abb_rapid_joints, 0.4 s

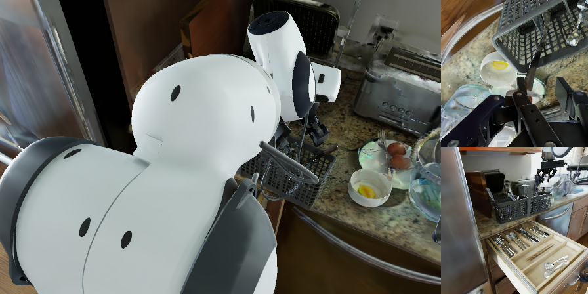R joints -9 -4 -2 -127 -27 138 59, 568 -163 238, 22 -35 -91, 80 60 -4, 38. Camera -51 -112 866, 63 17 -75, 27 -96 0
MoveAbsJ [-8.7,-4.2,-2.3,-126.5,-27.5,137.7,59.1], vmax, fine, tool0;
g_MoveTo 37.5;

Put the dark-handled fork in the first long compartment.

MoveAbsJ [-10.4,-2.4,-3.7,-126.8,-27.6,144.0,67.4], vmax, fine, tool0;
g_MoveTo 36.7;
